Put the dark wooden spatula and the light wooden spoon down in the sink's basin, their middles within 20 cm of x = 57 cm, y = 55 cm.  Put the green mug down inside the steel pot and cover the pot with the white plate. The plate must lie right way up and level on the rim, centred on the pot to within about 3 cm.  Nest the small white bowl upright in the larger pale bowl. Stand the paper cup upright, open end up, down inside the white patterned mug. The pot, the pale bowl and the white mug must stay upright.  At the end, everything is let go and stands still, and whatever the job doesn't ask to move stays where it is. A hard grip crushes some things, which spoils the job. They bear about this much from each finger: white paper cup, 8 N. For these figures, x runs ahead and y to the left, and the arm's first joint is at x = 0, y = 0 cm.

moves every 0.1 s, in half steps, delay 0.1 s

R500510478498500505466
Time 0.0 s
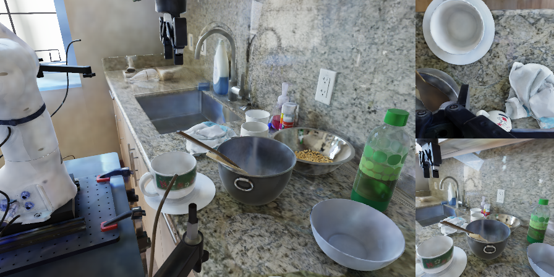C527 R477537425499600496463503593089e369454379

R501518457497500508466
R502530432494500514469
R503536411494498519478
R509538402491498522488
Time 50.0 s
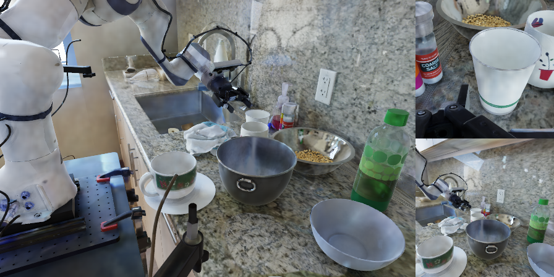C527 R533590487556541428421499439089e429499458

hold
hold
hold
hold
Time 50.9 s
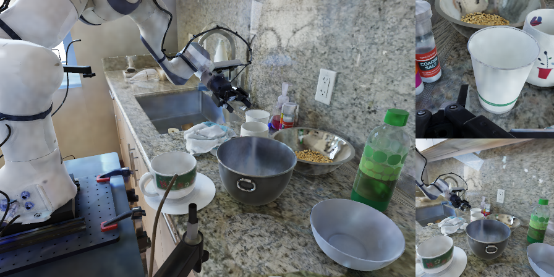C527 R533590487555542428421499439089e429499458

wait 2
R513514491
R526530480
R539540470
R548548465
R552548465
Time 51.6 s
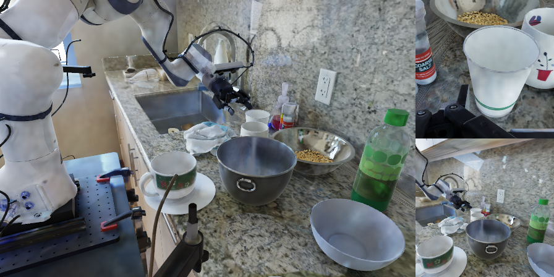C527 R534592484554542427420498440089e430499458

R552546465
R553540467500494496500
R553536467499494494500
R548528472499494494500
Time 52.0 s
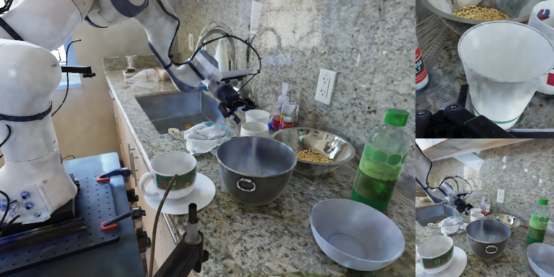C527 R540599477552544427419498441089e434500456

R544524476497494495500
R535516489497494495500
R526512498497494495500
R522508505497494495494
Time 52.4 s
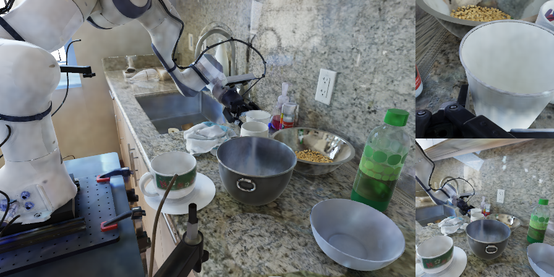C527 R543601473552544427419498441089e436501455

R521506507497492495494
R521506507497492495500
R521506507497494495500
R516506505497496495500
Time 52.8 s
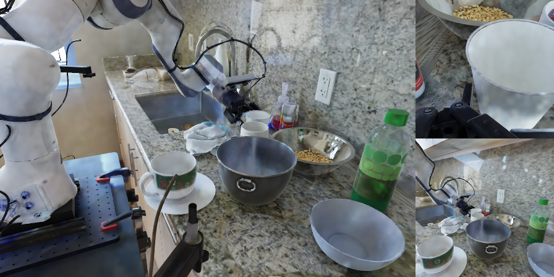C527 R544601473553544428420499440083e436501455

R513504505
R510500506
R506498508
R502496508
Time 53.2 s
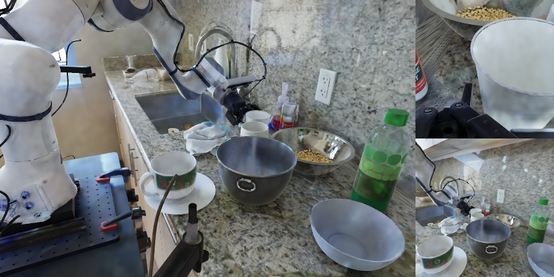C527 R546603473555543428421499439083e437503456

R500496504
R498482501
R498468496
R497454495
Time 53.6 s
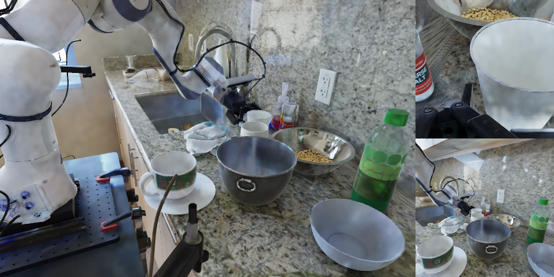C527 R546602474556542429421500438083e436503456

R493442495
R489426492
R486414489
R483402484496500506500
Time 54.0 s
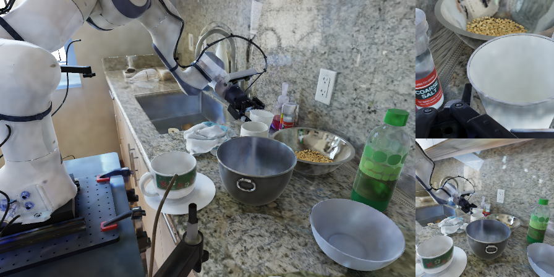C527 R548597475557542429421503438083e436502456

R479394479497500508500
R475392472497502508500
R471390468497502508500
R468396458497502508500
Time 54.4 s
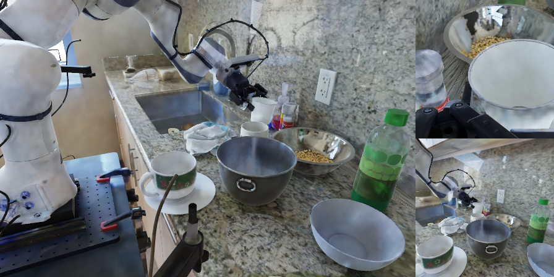C527 R549582476557542429421503438083e434494453

R465402448497500508500
R460420428497500508500
R455436413497500508500
R450460400497500508500
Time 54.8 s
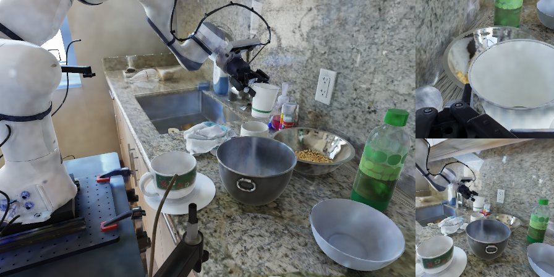C527 R548570472557541429421504439083e432485449

R450478402497500508500
R452492417499498507500
R457500430503498505500
R460502442503496505500
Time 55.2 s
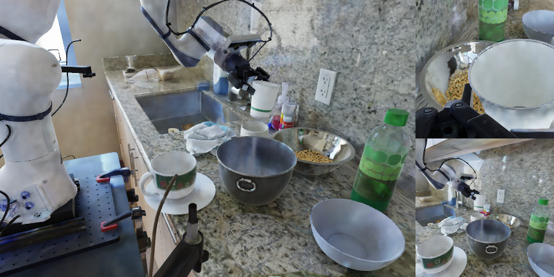C527 R545565459555540427420500440083e429476442

R464502449504496504500
R467500456504498504500
R470500461504498504500
R474498470504498504500
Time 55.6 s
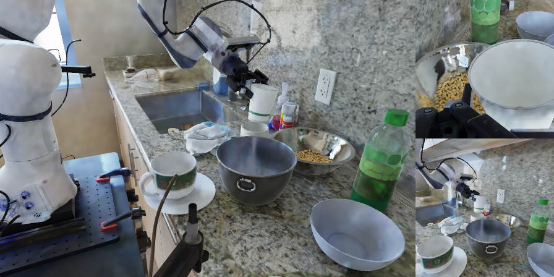C527 R543565453555540427420500440083e427473439

R476500474504498503500
R476500474
R477502471
R478502473504498503500
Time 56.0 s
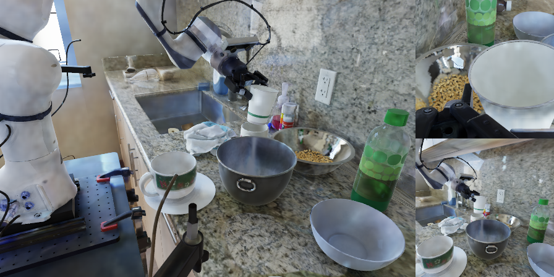C527 R542566450555540427420500440083e427471437

R479500479504498504500
R481498485504498504500
R481496489504498504500
R481496489504498503500
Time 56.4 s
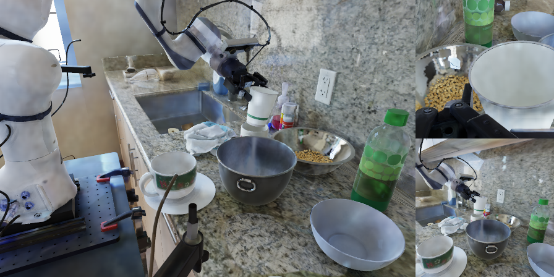C527 R541566449555540427420500440083e427470437

R481498489
R484498490
R488498493
R492498497
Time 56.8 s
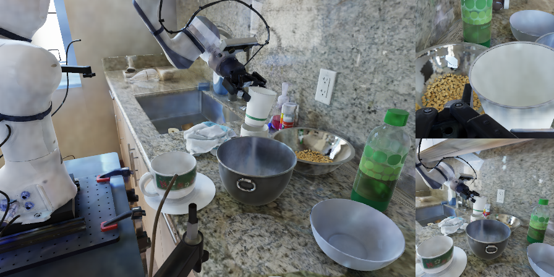C527 R540566447555542428421500439083e426469435

R496500502
hold
R502502504
R504502503
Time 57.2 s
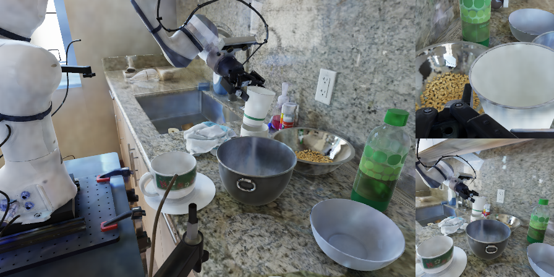C527 R539565447555543428421500439083e425468434

R504502500
R504502500
R504502500
R504502500
R504502500
R504502500
R504502500
R504500500
R504498500
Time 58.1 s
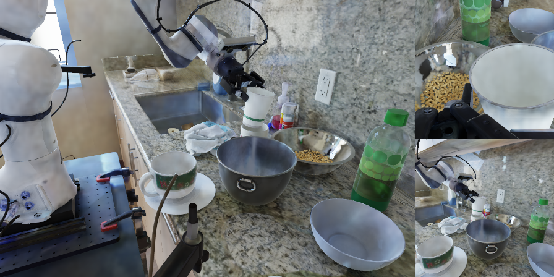C527 R539566447555542428421500439083e425468434

R505498502
R504498500
hold
hold
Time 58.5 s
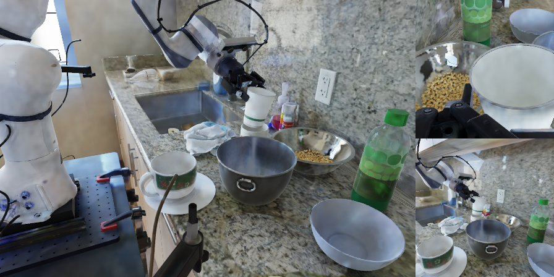C527 R539566447556542428421500439083e425468434

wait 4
R498498505504500496500
R497498513510500488500
R495508513510498488500
R494518514508498489500
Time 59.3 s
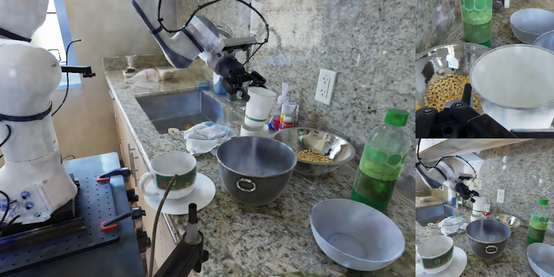C527 R540566447556542428420502439083e426468434

R493530512506498495500
R491540509505498497500
R493546508
R494548505
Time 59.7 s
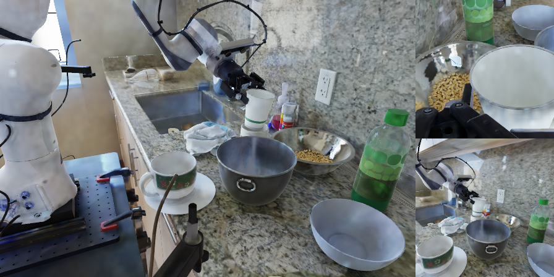C527 R539568449557541429420507440083e426469436

R494556505
R493558508
R495548507
R495544507
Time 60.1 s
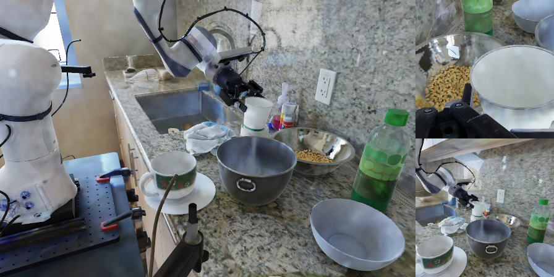C527 R538575449557541429420507440083e427472438

R496538506
R499534507504496500500
R499532507504496500500
R501528506
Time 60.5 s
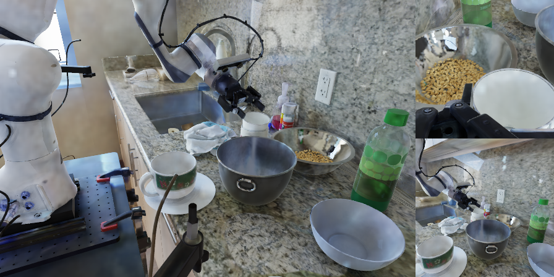C527 R538579449557541429421507440083e428474440

R501526506
R501526506
R501526506
R501524506
